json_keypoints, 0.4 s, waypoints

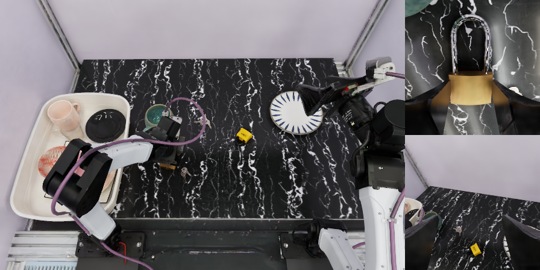R 286 -242 423, 90 43 10, 44 -88 -19, 87. L 290 149 22, 46 -10 -88, -22 -98 -1, 57. Camera -176 11 962, 51 2 -86, 1 -100 -2
{"right": {"points": [178.1, -292.7, 411.5, 262.6, -194.4, 433.2, 309.5, -288.7, 413.1]}, "left": {"points": [234.8, 160.7, 127.8, 281.6, 111.3, 21.8, 298.6, 186.3, 22.2]}}

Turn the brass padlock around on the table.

{"right": {"points": [178.1, -292.7, 411.6, 262.6, -194.4, 433.3, 309.5, -288.7, 413.2]}, "left": {"points": [250.7, 134.5, 164.4, 280.0, 93.0, 54.2, 301.7, 120.9, 55.1]}}
